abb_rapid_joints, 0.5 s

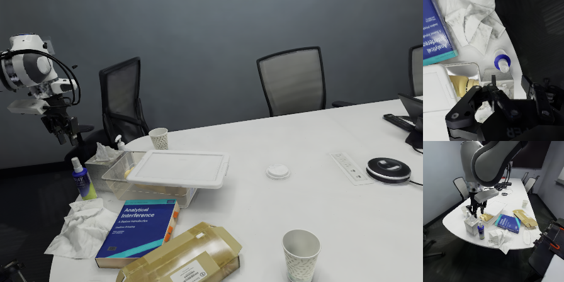R joints 24 34 11 -103 -12 137 30, 545 363 256, 1 -1 -100, -17 99 -1, 52. Camera 124 -537 635, 72 52 -46, 53 -84 -11
MoveAbsJ [23.8,34.0,10.8,-103.4,-12.0,137.1,30.4], vmax, fine, tool0;
g_MoveTo 51.8;

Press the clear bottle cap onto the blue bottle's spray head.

MoveAbsJ [23.7,33.6,10.9,-103.8,-11.9,136.9,30.1], vmax, fine, tool0;
g_MoveTo 52.2;
